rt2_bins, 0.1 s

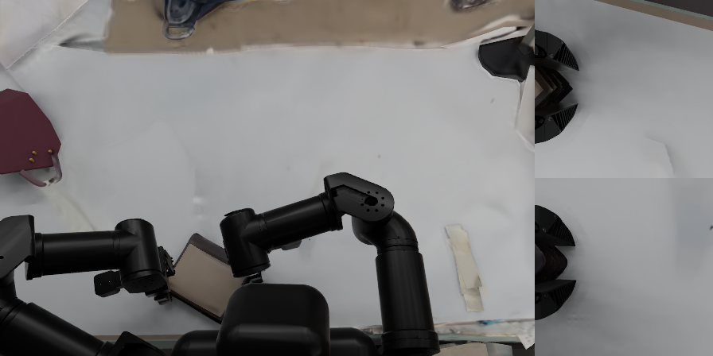R 297 49 11, 1 -2 -100, -96 -27 0, 40. L 250 281 11, -1 3 -100, 97 26 0, 40. Camera -18 -4 1198, 44 1 -90, -1 -100 -2

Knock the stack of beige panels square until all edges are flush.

0 128 127 128 127 128 128 181 128 129 128 128 128 128 178
